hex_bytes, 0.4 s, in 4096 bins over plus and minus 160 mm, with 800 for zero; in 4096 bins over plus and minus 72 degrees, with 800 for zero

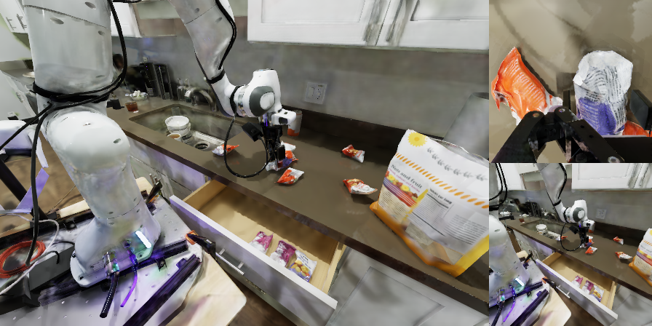R 128 450 658, 18 98 -10, -28 15 95, 63. Camera 481, 0 57 82, 100 0 0

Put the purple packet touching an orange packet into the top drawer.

7F97FC7C97FE7F8800F68
